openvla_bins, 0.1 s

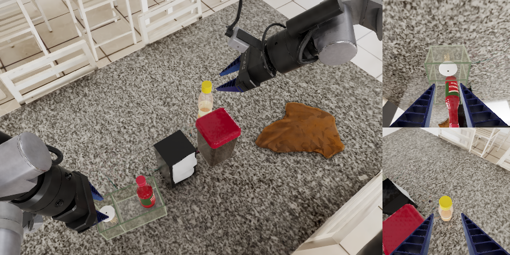R 77 -121 758, -75 21 63, 21 -82 53, 50. L -203 183 670, 22 45 86, -40 -77 50, 45. Camera 770, 0 -55 -84

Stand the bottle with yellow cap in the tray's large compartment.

128 128 128 128 128 128 124 128 127 127 129 128 127 109
